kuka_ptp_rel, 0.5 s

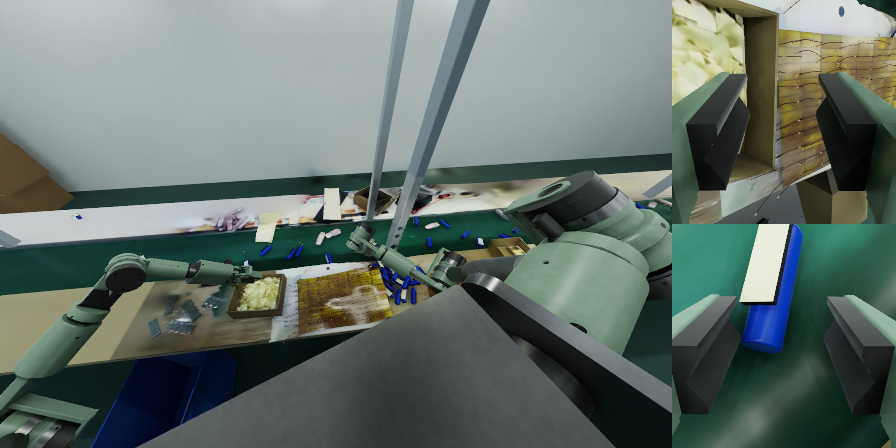R joints 118 -86 -105 -77 -19 95 84, 581 -433 3, 33 -55 -77, -86 -52 0, 40. L joints 54 77 -60 -96 -60 75 -43, 540 118 179, 5 -66 -75, -22 -73 64, 32. Torso joints 688. Base. Head -24 45. Camera 101 -23 811, 65 -28 -71, -40 -92 0

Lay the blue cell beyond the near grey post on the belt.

R: PTP_REL {A1 0.51, A2 -0.23, A3 -0.04, A4 1.16, A5 -0.71, A6 0.21, A7 1.01}
R: GRIP(38.9)
L: GRIP(34.0)
